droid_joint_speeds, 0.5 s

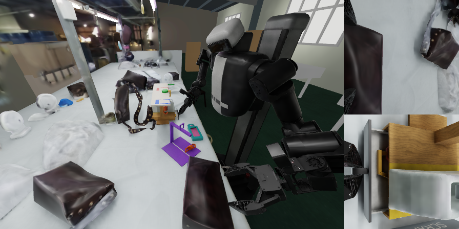R joints 95 -75 -29 -132 -75 -8 -36, 221 -383 27, 55 -7 -83, -11 -99 1, 10. L joints 32 7 61 -139 2 45 -78, 264 444 209, 75 -33 -57, -38 -92 3, 92. Camera 482 658 662, -15 -84 -52, -98 18 -1

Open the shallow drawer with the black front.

[0.07, 0.08, 0.08, -0.03, 0.15, -0.07, 0.01, 1.00, 0.00, 0.00, 0.00, 0.00, 0.00, 0.00, 0.00, 0.00]
